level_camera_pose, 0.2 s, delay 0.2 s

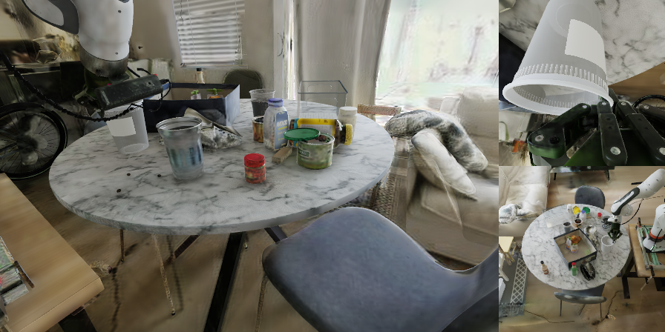R -401 142 652, -51 72 47, -62 8 -78, 6. Camera 268, -2 45 89, 100 5 0
R400536413449572547438508422006

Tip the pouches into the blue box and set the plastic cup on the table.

R399535413450572547438508422030
